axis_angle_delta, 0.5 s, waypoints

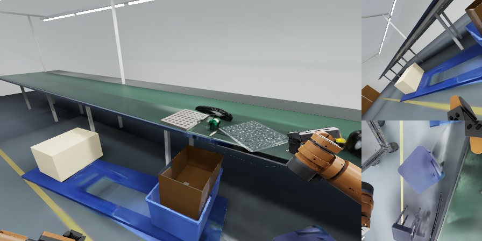R 739 -579 14, -24 -7 -97, -38 93 3, 37, tips -96 -77 145, -97 -113 143, -72 -131 146, -37 -90 43, -19 -109 34. L 571 502 -292, 88 28 -38, 27 -96 -7, 151, tips -94 46 167, -183 208 115, -159 232 111, -37 91 42, -18 109 35. Base. Camera 82 0 492, 92 1 -40, 1 -100 -1

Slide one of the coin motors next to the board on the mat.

right position: -0.5 -0.8 0.0; gripper: 3.7; thumb: 0.0 -0.1 -0.1; index: 0.0 0.0 0.0; middle: 0.0 -0.1 0.0; ring: 0.0 0.0 0.0; little: 0.0 0.0 0.0
left position: 0.0 0.0 0.0; thumb: 0.0 0.0 0.0; index: 0.0 0.0 0.0; middle: 0.0 0.0 0.0; ring: 0.0 0.0 0.0; little: 0.0 0.0 -0.1
base: 0.0 0.0 0.0
